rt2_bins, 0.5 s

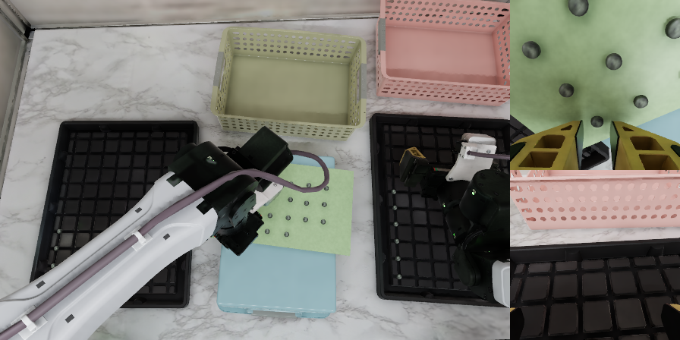R 375 -314 66, 88 -12 -46, -13 -99 1, 93. L 244 78 103, -1 2 -100, -69 -72 0, 18. Camera 145 32 694, 32 0 -95, -3 -100 -1

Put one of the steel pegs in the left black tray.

0 128 128 128 128 128 128 0 127 129 128 127 128 128 205
